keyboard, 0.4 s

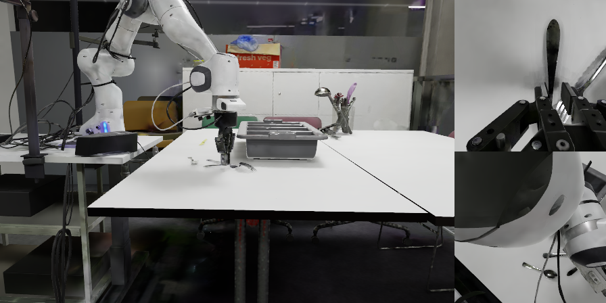R -5 238 1099, 0 100 0, 34 0 94, 22. Camera 266, 0 18 98, 100 0 0

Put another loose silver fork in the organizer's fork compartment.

> r1 x1
